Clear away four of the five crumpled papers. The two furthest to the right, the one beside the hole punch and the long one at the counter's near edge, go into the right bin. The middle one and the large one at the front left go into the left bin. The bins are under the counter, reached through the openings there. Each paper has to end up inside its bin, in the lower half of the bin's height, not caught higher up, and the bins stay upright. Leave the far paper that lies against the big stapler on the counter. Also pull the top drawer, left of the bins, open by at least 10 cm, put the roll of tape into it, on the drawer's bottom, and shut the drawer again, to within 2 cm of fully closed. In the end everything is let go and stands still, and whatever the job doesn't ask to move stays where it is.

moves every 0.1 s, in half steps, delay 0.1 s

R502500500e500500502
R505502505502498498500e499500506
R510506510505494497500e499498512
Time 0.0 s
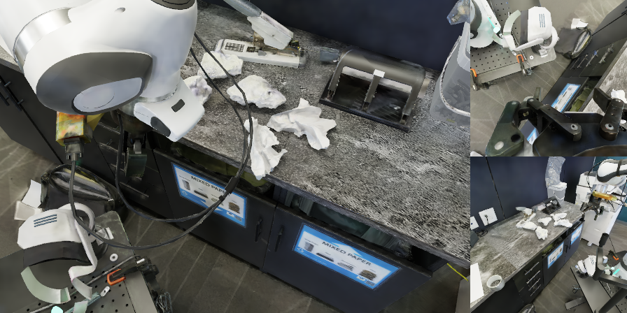C554 R453624344466593512484482597088e389541256

R517512516509490496500e500498520
R525516524512484492500e499496531
R532522530516482491500e499496541
R540526533519478490500e500494547
R547530537521474488500e503494554
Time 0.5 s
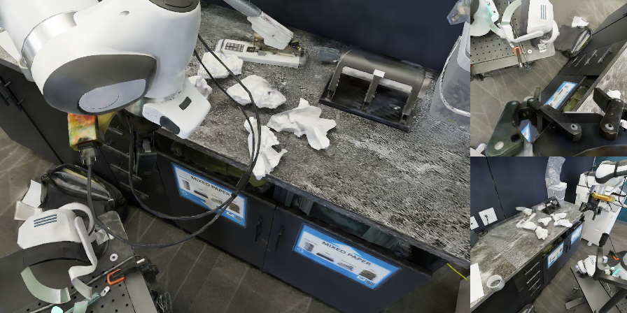C554 R456626347468594514476478594088e390540259

R553534538523472487500e508494557
R557538539525470487500e511494562
R563540538526468485500e515496563
R568544537527464481500e521496564
R572546536527462479500e525496563
